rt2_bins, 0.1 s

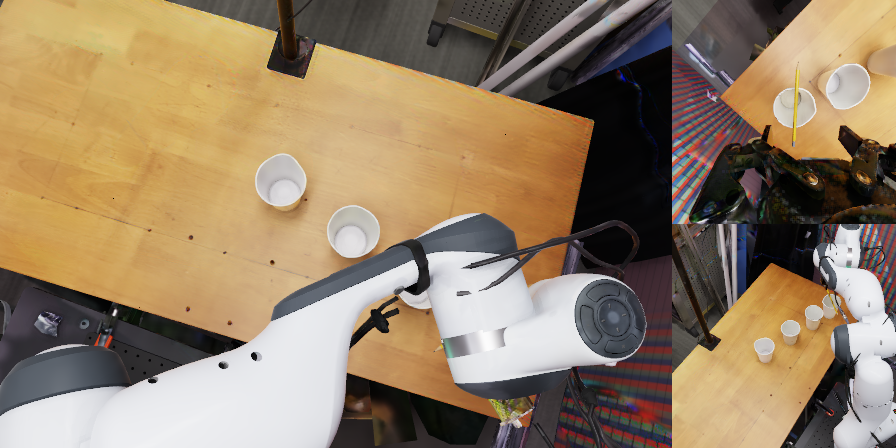R 443 -476 215, 1 1 -100, 60 80 1, 80. Camera 321 -256 1063, 19 6 -98, 39 -92 2

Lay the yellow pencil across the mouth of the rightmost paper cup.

0 128 128 128 128 128 128 1
